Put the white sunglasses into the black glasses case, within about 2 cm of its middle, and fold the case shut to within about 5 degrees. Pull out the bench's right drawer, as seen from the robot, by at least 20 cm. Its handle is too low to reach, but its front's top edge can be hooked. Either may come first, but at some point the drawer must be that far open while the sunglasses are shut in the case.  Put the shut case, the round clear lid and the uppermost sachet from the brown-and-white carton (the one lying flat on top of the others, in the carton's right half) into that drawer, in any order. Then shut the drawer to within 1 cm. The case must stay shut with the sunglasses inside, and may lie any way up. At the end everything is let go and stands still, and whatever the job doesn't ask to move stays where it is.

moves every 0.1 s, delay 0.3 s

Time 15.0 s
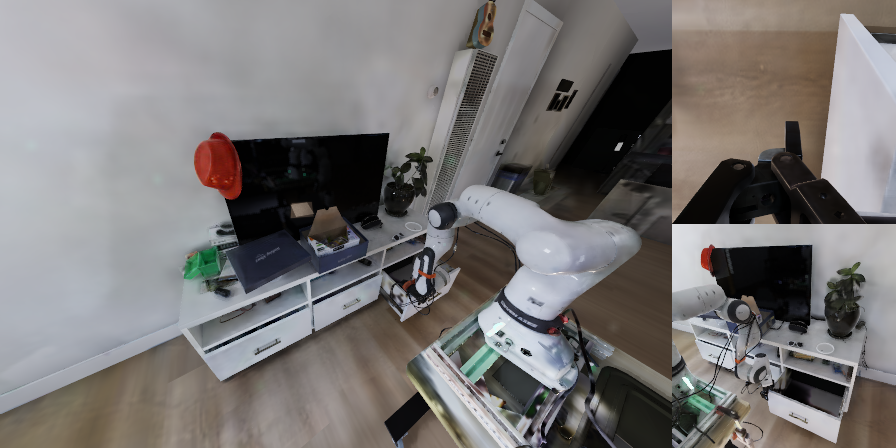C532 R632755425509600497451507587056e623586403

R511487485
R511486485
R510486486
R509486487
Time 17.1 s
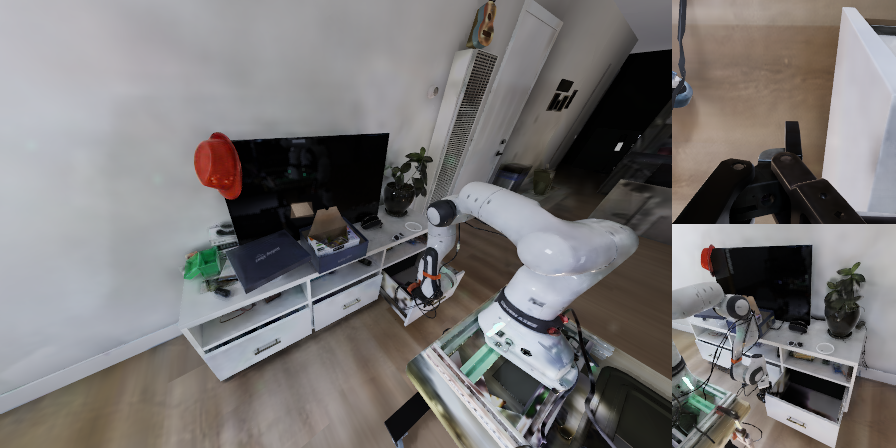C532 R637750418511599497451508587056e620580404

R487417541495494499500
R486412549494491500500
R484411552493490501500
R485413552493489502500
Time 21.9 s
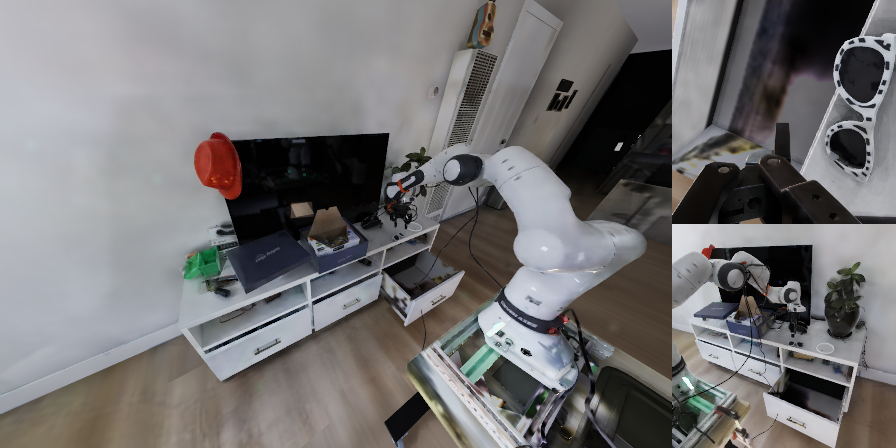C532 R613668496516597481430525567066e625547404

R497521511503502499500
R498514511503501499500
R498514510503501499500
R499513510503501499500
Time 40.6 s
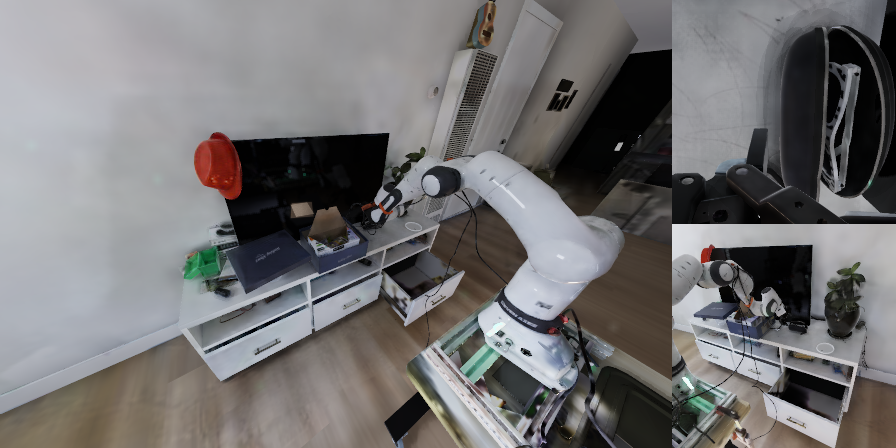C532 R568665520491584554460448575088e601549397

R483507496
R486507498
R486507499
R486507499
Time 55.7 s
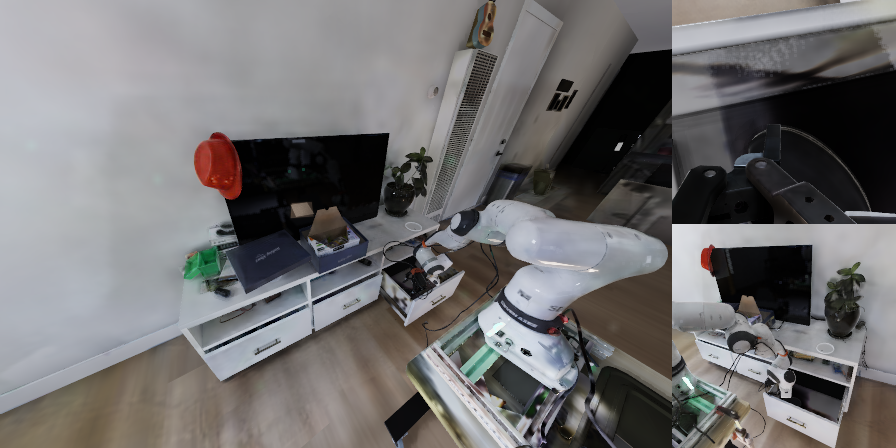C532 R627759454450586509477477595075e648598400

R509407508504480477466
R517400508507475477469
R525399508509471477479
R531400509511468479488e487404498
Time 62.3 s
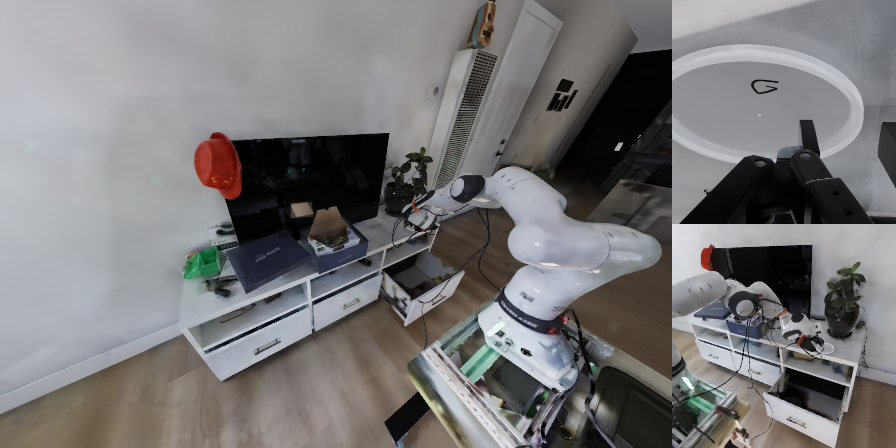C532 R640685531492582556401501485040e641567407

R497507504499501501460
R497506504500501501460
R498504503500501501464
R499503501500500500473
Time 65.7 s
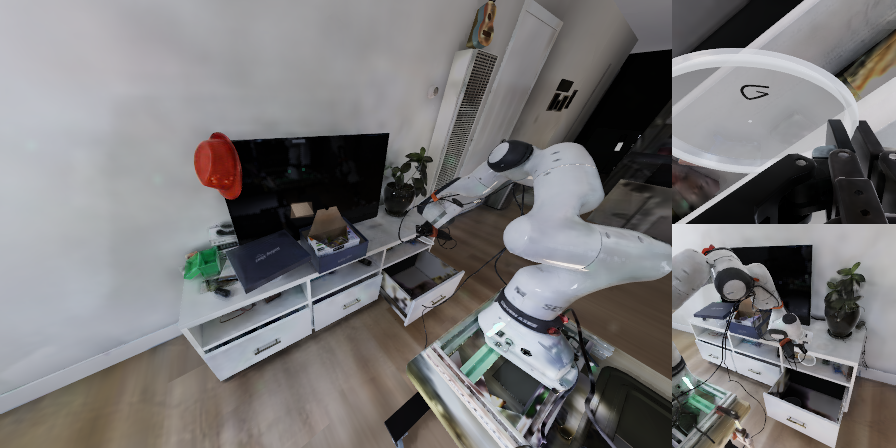C532 R642682486476591534407469518009e662539400

R474570474489509514492
R474579487490509513492
R477584497491509511492
R481586502492509510492
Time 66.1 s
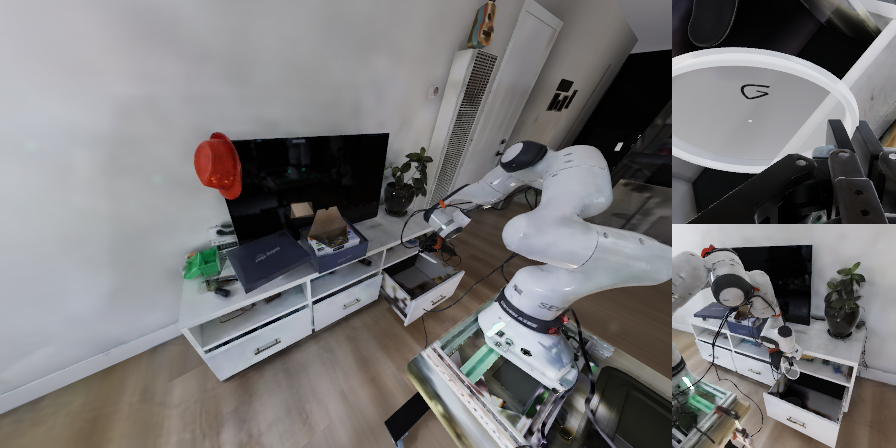C532 R637699465465591520415460535009e669545398

R483580505495507507492e490582503
R485574508498506505492e488578498
R487569508500504503492
R490566508502502502492
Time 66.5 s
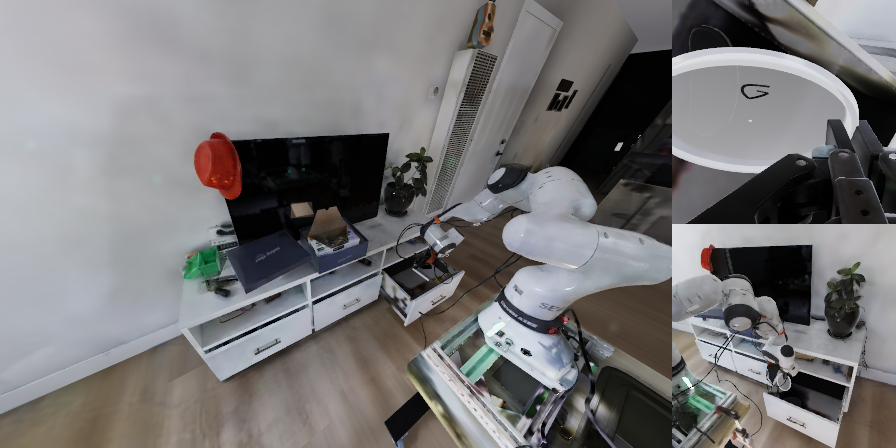C532 R631725458456589512424456547009e669567401

R492557510
R494549512503500500492
R495535514504500499492
R496523515504500499492
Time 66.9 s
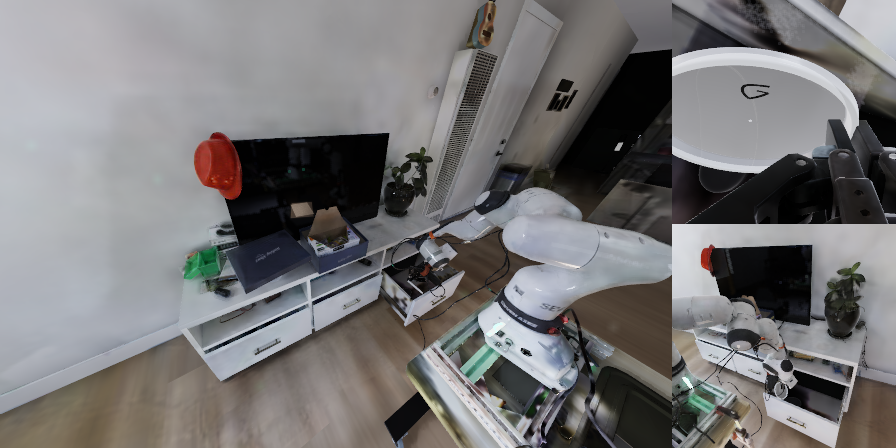C532 R628747454453588511427455551009e666587399

R496513516504500499492
R496507515504499500492
R495504514503498500492
R494503512503498500492
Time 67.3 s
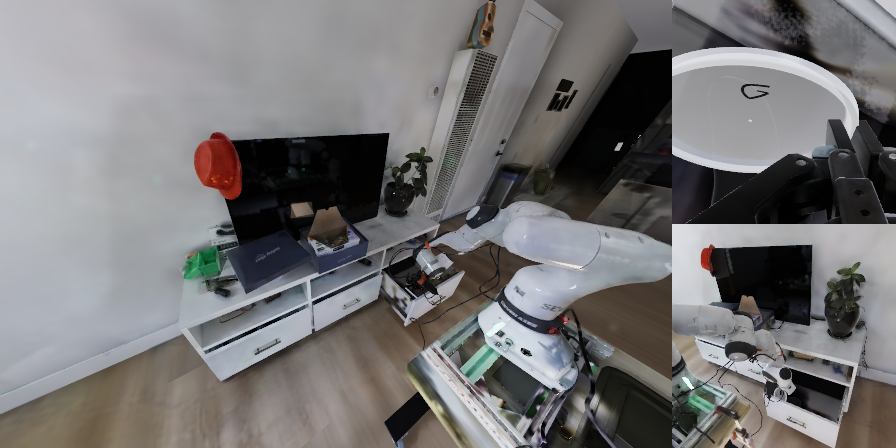C532 R627758452454588511427455552009e660599397

R494503510503498499492
R494504508503498499492
R495502507503498500492
R495499508503498500492
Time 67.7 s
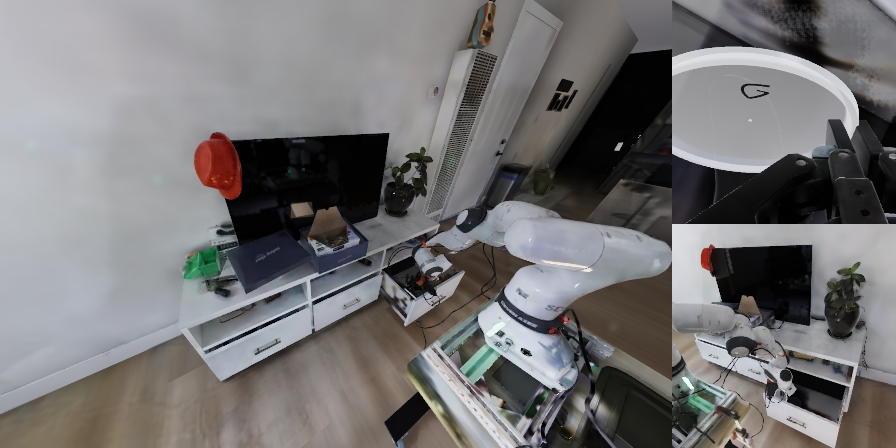C532 R627760453453588512427455552009e653601398

R495497508503499500492
R497497506
R499497504
R499497504
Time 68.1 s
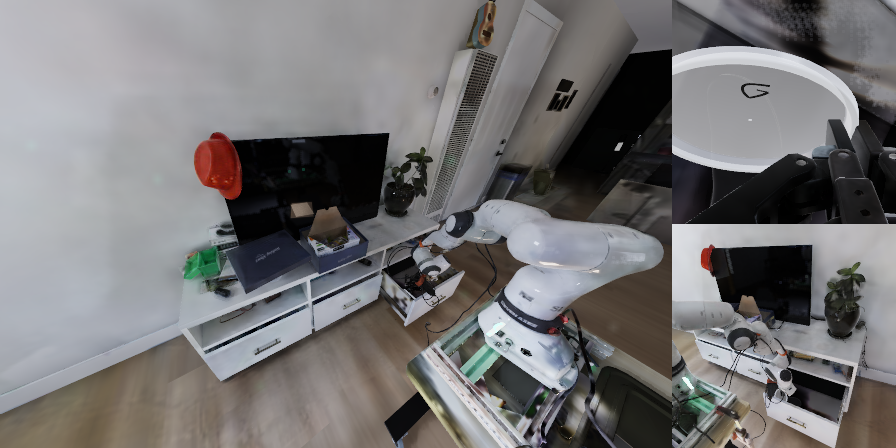C532 R626762454454588512426455551009e644601399

R498497504
R499497504
R499497504
R499497503
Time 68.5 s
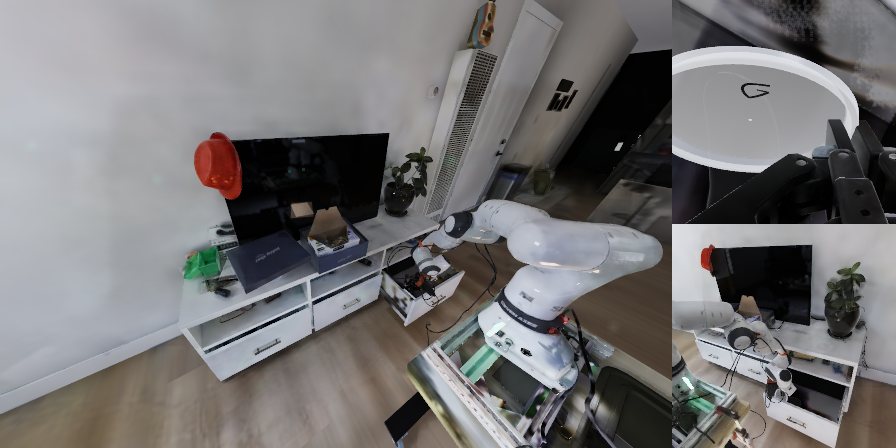C532 R626762454454588513426454550009e643601399

R499498502
R498498501
R498498501
R499498500
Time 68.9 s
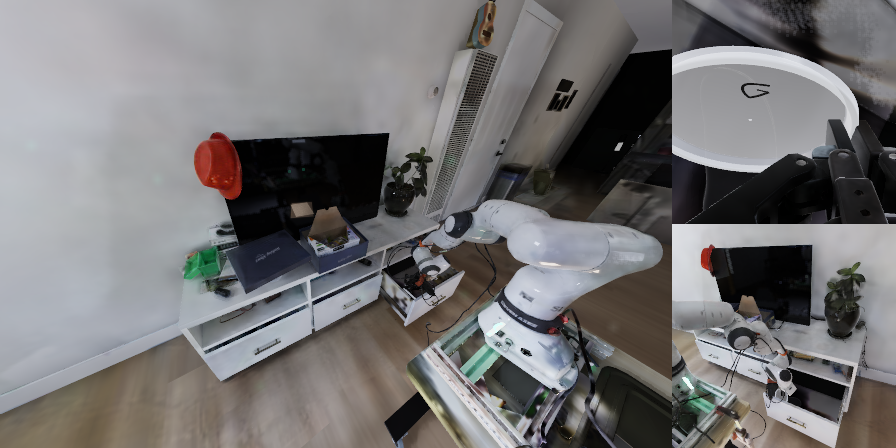C532 R626761455454588513426454549009e643601399

hold
hold
hold
hold
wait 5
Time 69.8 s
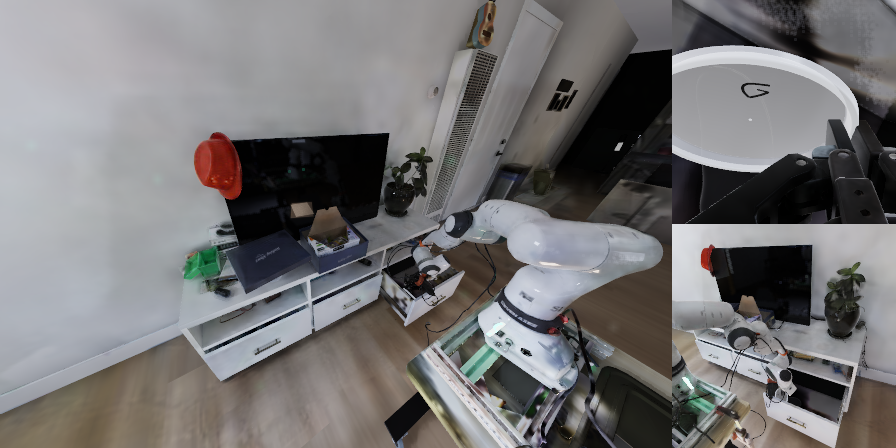C532 R625761456453587514427453549009e643601399

R500500498500499500517
R500500499500499500517
R500500499500500500516
R500500499499500500506
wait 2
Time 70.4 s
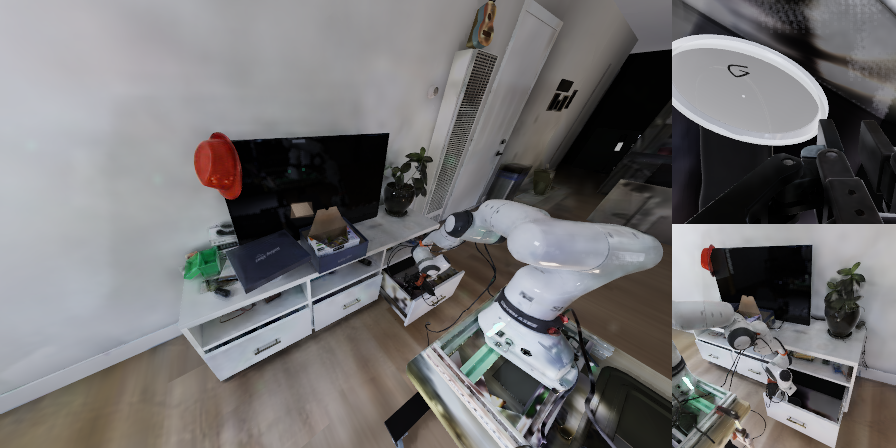C532 R625761456453587514427453549026e643601399

hold
hold
hold
hold
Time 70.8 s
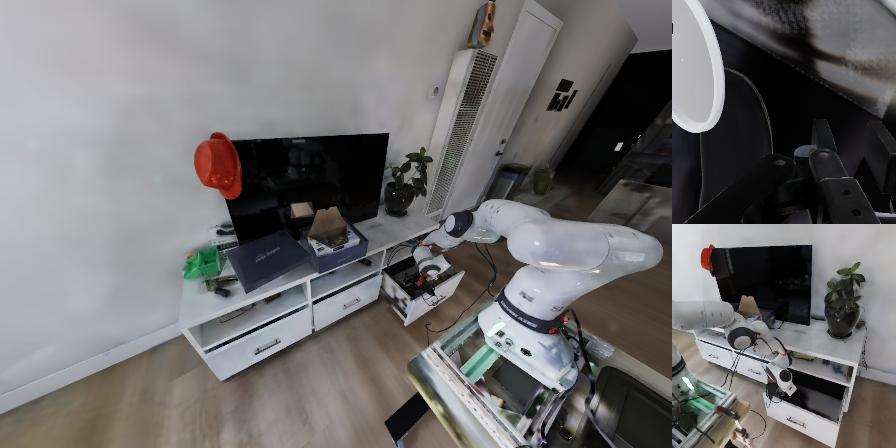C532 R625761455453587514427453549025e643601399

hold
hold
hold
hold
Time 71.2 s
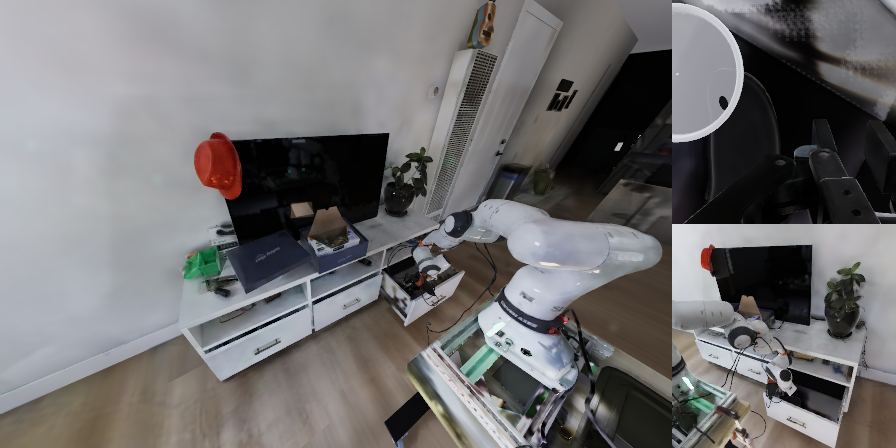C532 R625761455453587513426453549025e643601399

hold
hold
hold
R501490502499500498500
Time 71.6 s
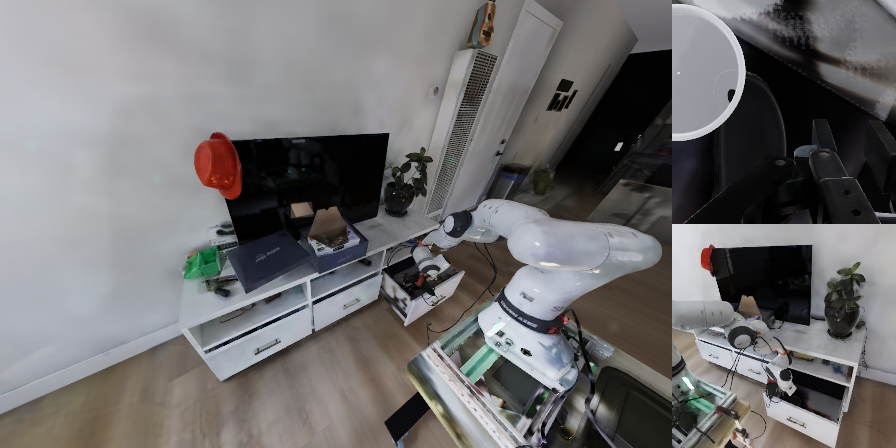C532 R625761455453588513427454550025e642599400

R501481504497500496500
R503460506493500493500
R504442507490500489500
R501423503488499486540
R498409498487499485540
R490403485488499486540
R483401474490500487535
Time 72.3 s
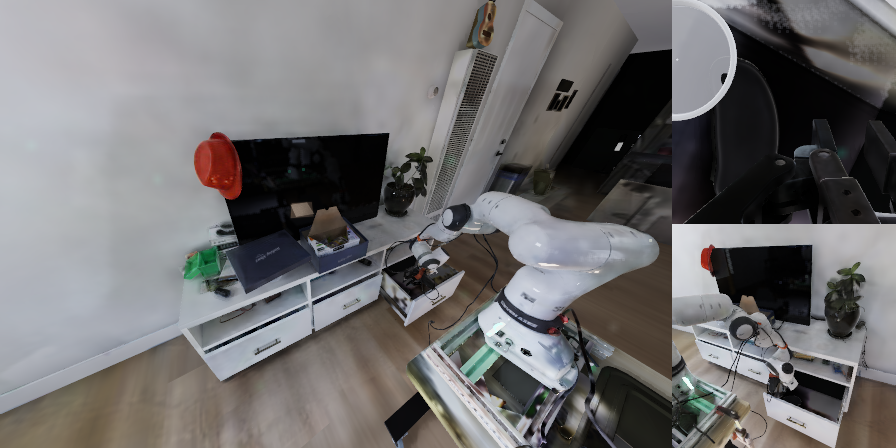C532 R626749460459591508425461554028e637587403

R478403464492500489526
R476405459494500489517
R475406458496499490508
R474406460497499490500
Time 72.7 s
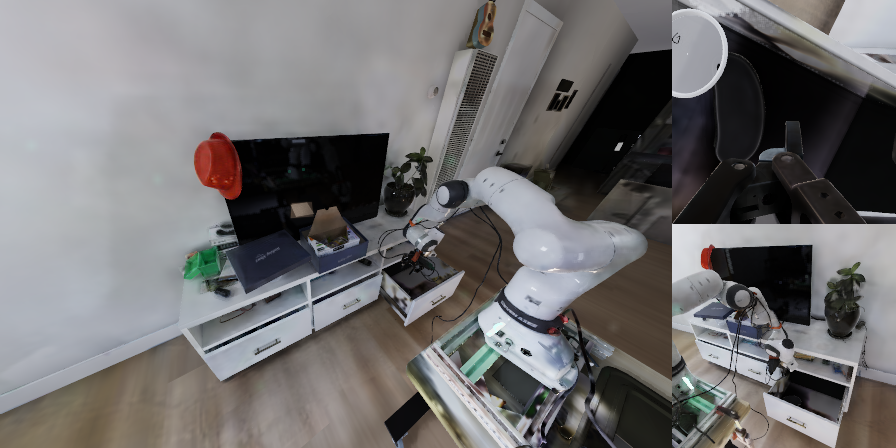C532 R621722461469595501423475558064e625561405

R473406462497499490500
R472407465498499490500
R465410467499499491500
R459413467499499492500
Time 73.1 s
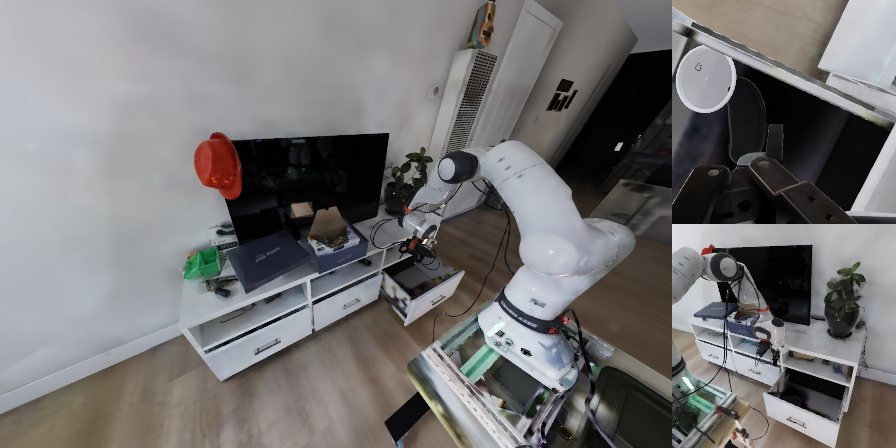C532 R612695452477597497422483561073e614534397

R449419469499499492500
R443425471500499492500
R433434475501499492500
R427443479502499493500
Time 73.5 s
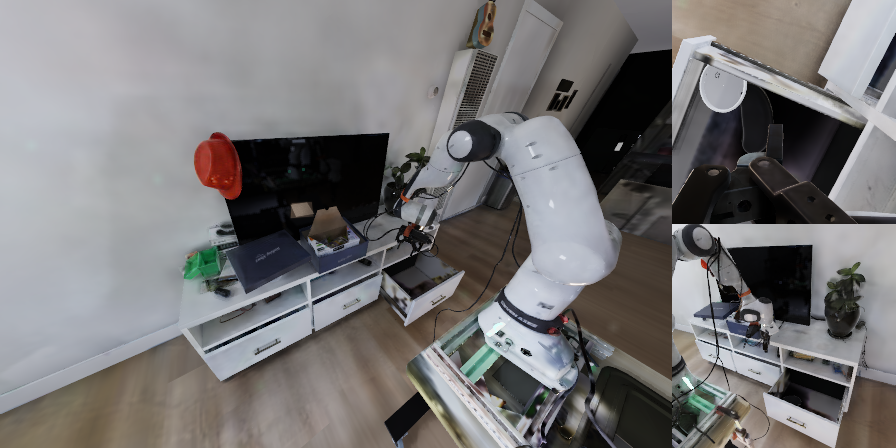C532 R600670445486599497422491562073e605514380

R422454484503498493500
R419463489504498493500
R416472495505498492500
R413478501505498492500
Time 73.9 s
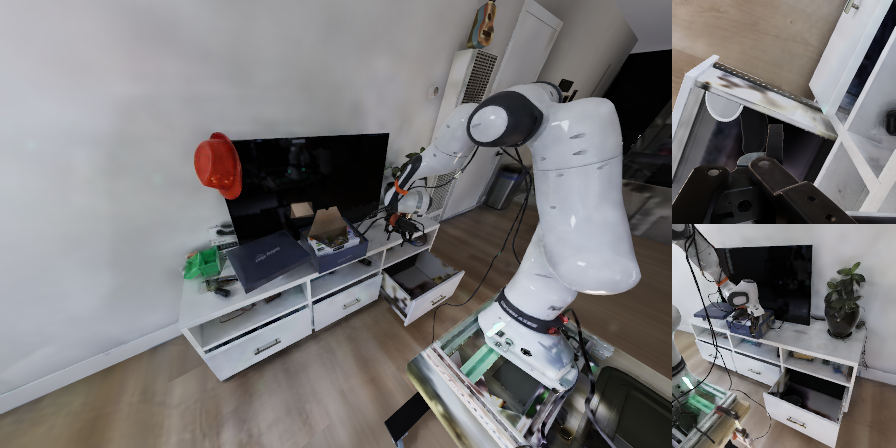C532 R578651438492600497423496564073e600502363

R410482505506498492500
R408486509507498491500
R410492514507498491500
R410498518507497491500
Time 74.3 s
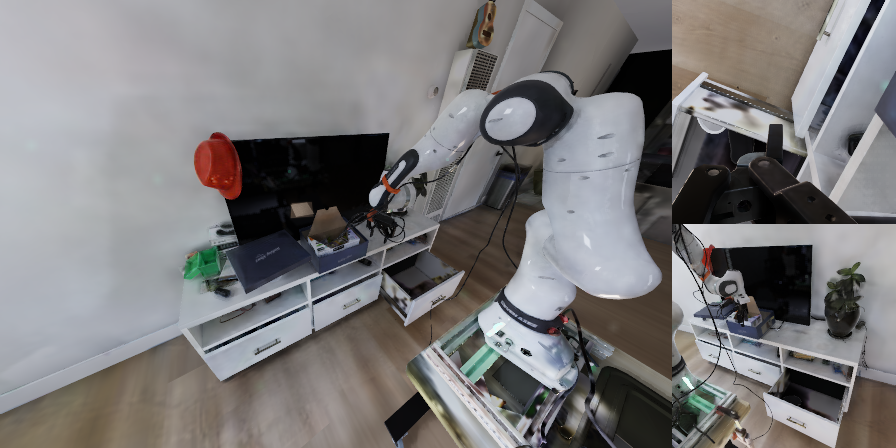C532 R552642432497600500424498565073e595501353

R421509528506497492500
R430519536506497493500
R441530544505496494500
R447538547503496495500
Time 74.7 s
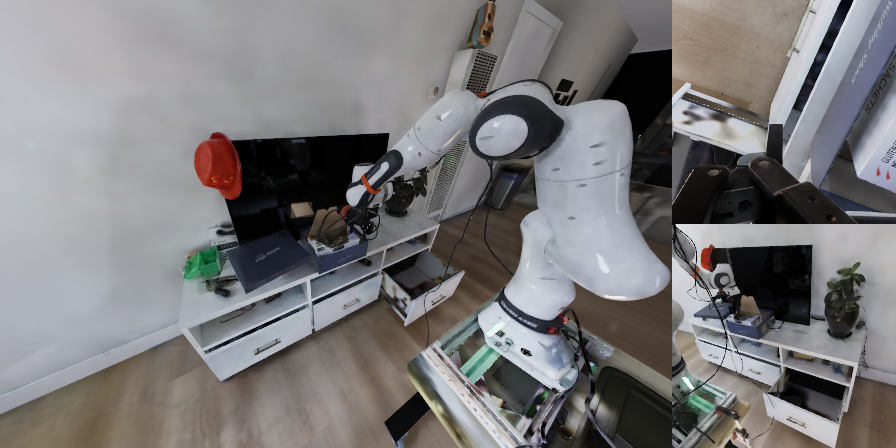C532 R527637432502600503425499566073e585508351

R455537542502496497500
R462533536501497498500
R471524524501497499500
R476516514500497500500
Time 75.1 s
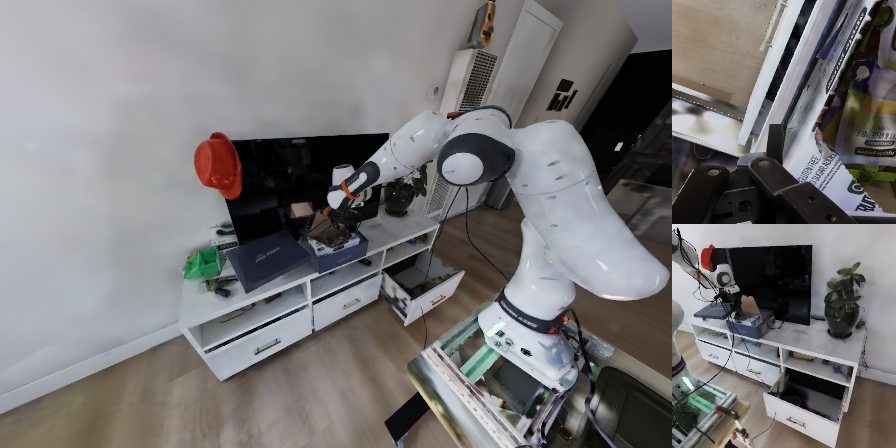C532 R514643442506600506424501565073e576520354

R481511507500497501500
R483508503499497501500
R486507502499497501500
R487507501499497501500
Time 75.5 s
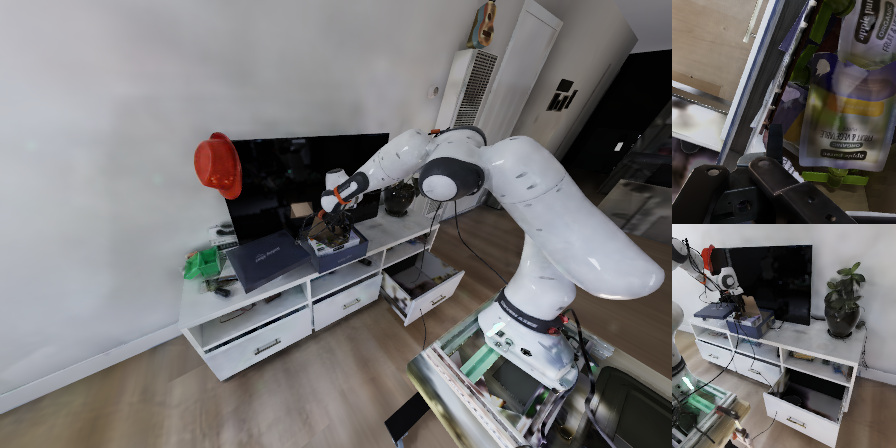C532 R511648447508599508424501565073e572529359

R489507502
R493505503
R496503502
R499500502
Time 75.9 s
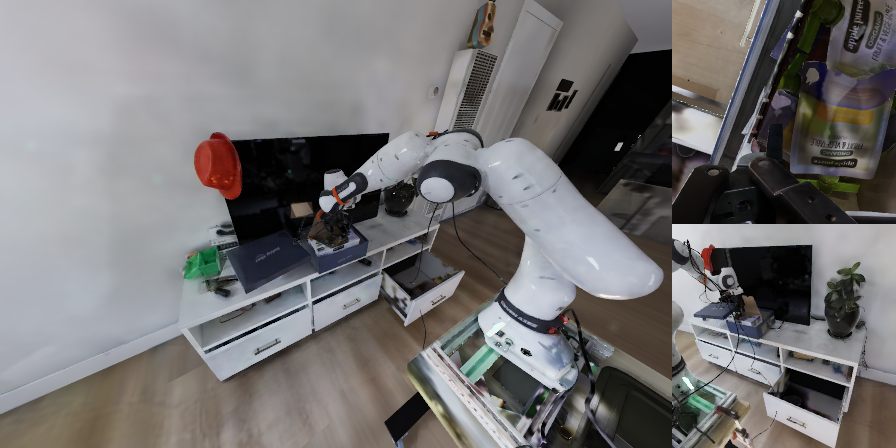C532 R508649447507600507424501565073e572531360

hold
R501498500
R502498499
R502499499
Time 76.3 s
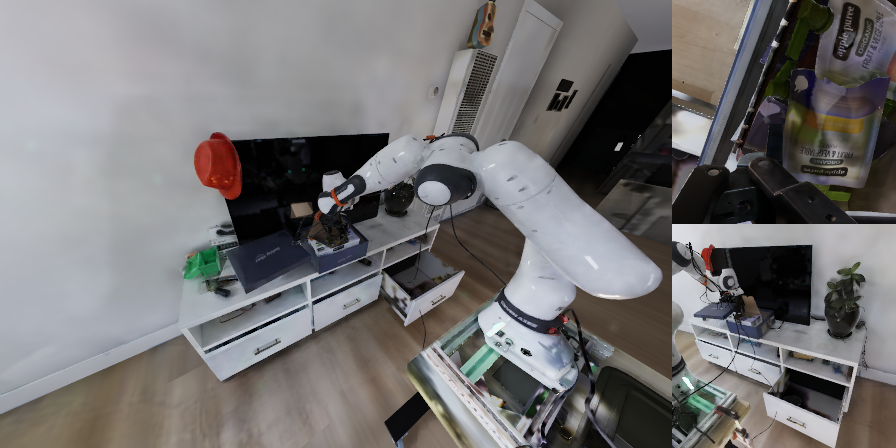C532 R507650448506600507423500564073e572532361

R502499499
R502499499
R502499499
R502499499
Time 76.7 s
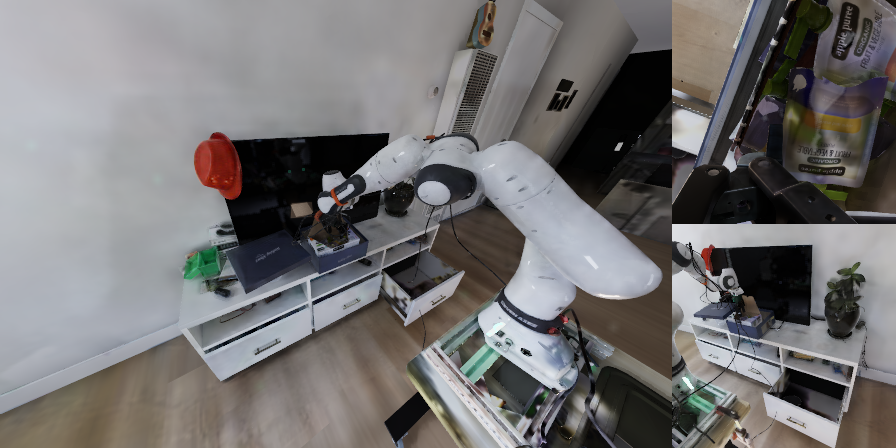C532 R507650448507600507422501563073e572532361

R502499499
R502499499
R502499498
R501499498
R501499498
R501499498
R501499498
R501506500
R501514503501501499500
R500523505
R499530508
R497527509
R494525512503502500500
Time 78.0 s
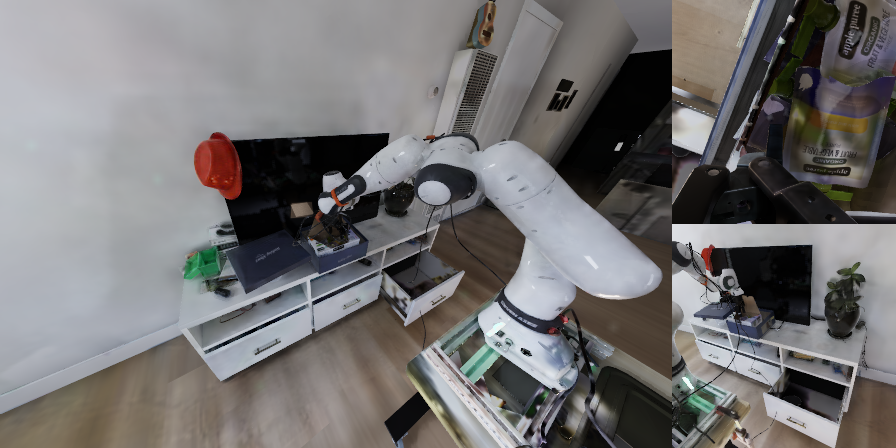C532 R508651447508600506422502563073e571533361

R491522514503502501500
R490521514503501502500
R490522513503501502500
R490519512503501502500
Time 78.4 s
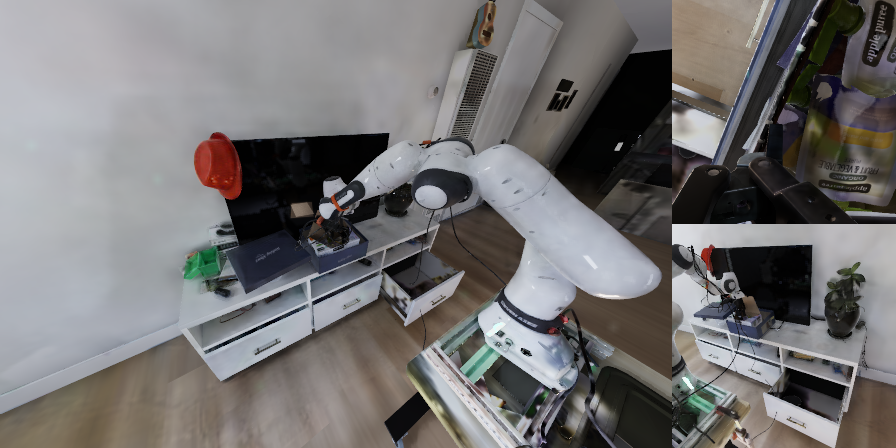C532 R510657447510599505423504563073e571535362

R490519511503501502500
R490519509503501502500
R490519509503501502500
R491519509502502502500
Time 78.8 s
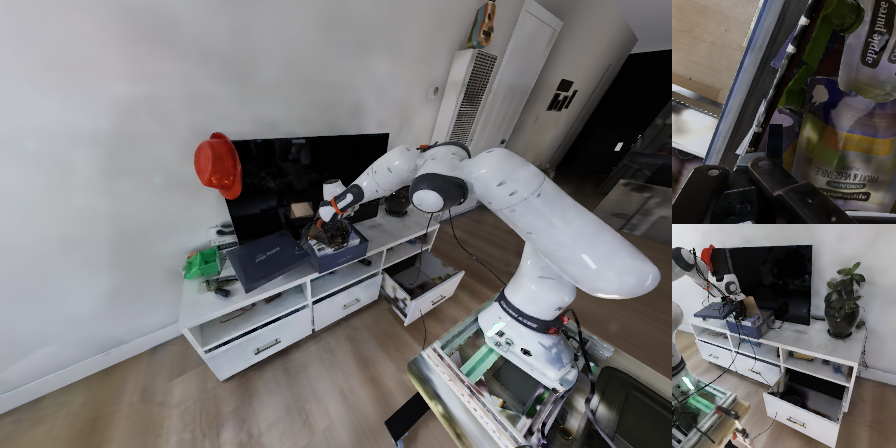C532 R510660448510599506423504563073e570538363

R491519509502502502500
R491519509502502503500
R491516509502502503500
R491513508502502503500
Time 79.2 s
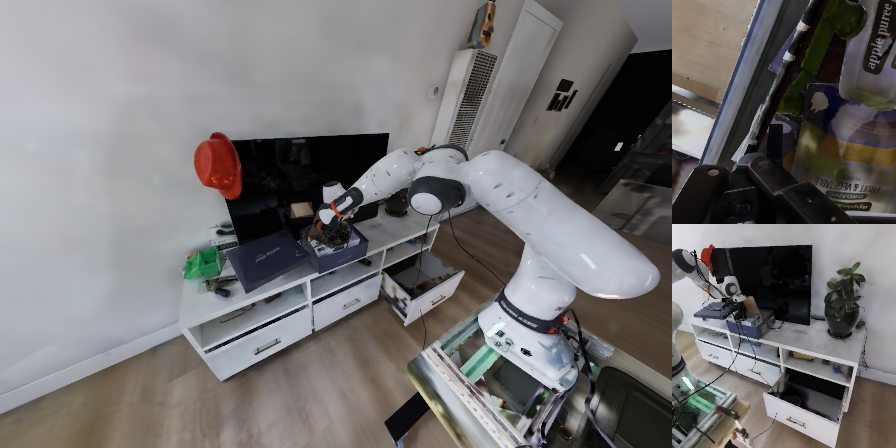C532 R510663448510599506422504563073e570540363

R490511508502502502500
R490510507502502502500
R490510507502502502500
R490509507502501502500
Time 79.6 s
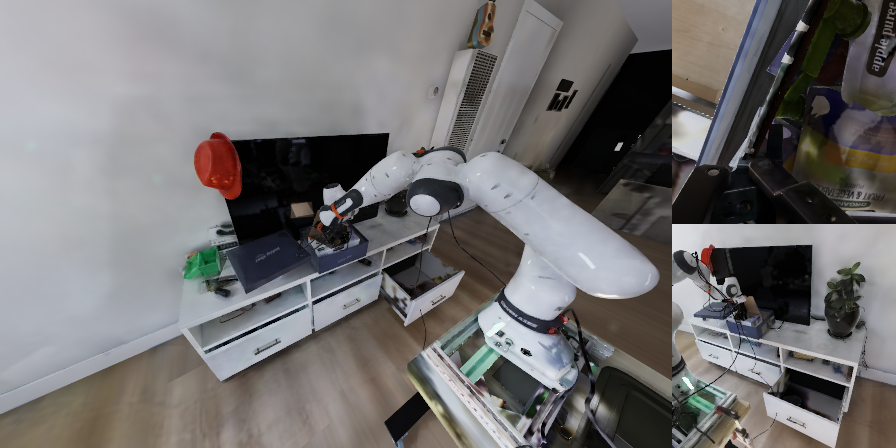C532 R510665449510599506423504563073e570541364

R492509507502501502500
R493507506
R496505504
R497502502
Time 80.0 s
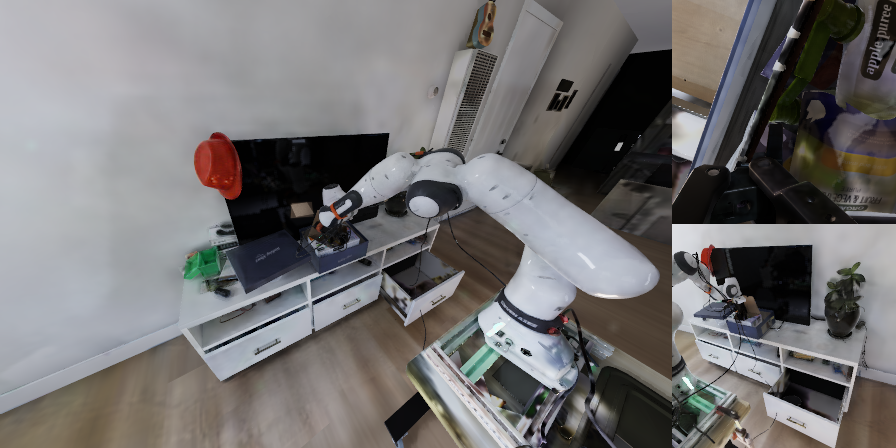C532 R509666449510599507423503564073e569543364

hold
R500498499
R501498498
R501498498
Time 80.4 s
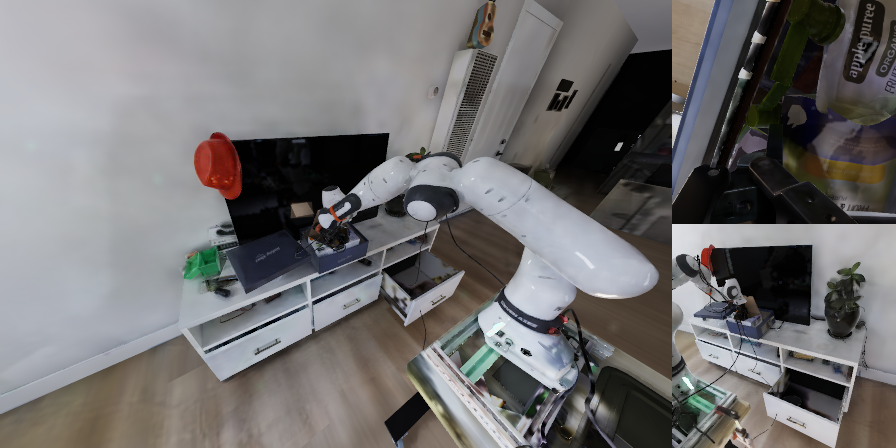C532 R508668451508599508423501564073e569545365

R502498498
R502498498
R502498498
R502498498
R502498498
R502498498
R502498498
R502498498
R502499498
R501499498
R501499498
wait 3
